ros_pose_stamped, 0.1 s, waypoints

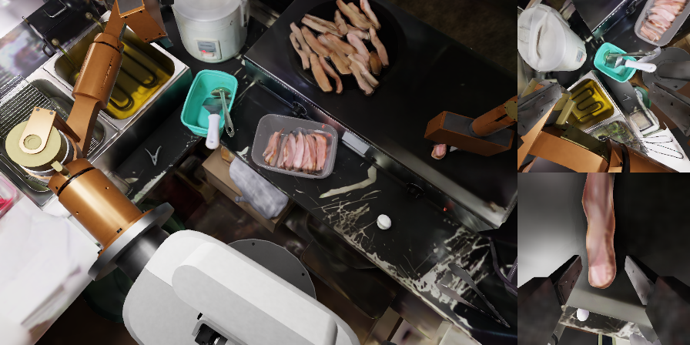R 574 -231 154, 17 4 -98, 21 -98 0, 42. L 355 444 421, 25 -3 -97, -68 -72 -16, 84. Camera 11 8 980, 28 17 -95, 51 -86 0
right_pose: {position: {x: 0.5740, y: -0.2312, z: 0.1543}, orientation: {x: -0.991, y: -0.105, z: -0.088, w: 0.009}}
right_gripper: {position: 0.0419}
left_pose: {position: {x: 0.3549, y: 0.4438, z: 0.4211}, orientation: {x: -0.919, y: 0.373, z: -0.123, w: 0.036}}
left_gripper: {position: 0.0837}

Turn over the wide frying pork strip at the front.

right_pose: {position: {x: 0.5692, y: -0.2001, z: 0.2084}, orientation: {x: -0.982, y: -0.136, z: -0.125, w: 0.031}}
right_gripper: {position: 0.0414}
left_pose: {position: {x: 0.3552, y: 0.4438, z: 0.4212}, orientation: {x: -0.919, y: 0.373, z: -0.124, w: 0.036}}
